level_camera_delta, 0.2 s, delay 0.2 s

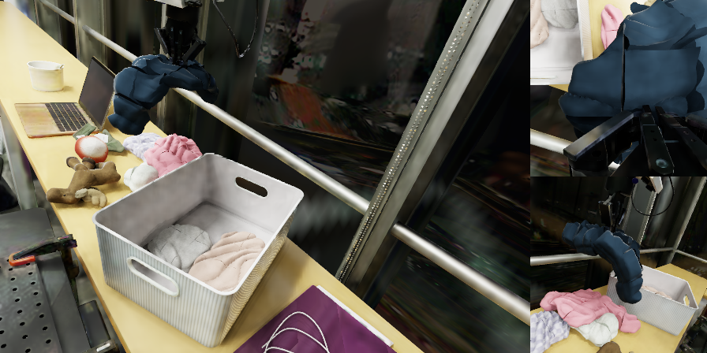R -184 189 801, 0 100 -1, -90 1 45, 10. Camera 540, 11 48 87, 98 -22 0

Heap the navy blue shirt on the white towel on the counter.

R491557526501500500490
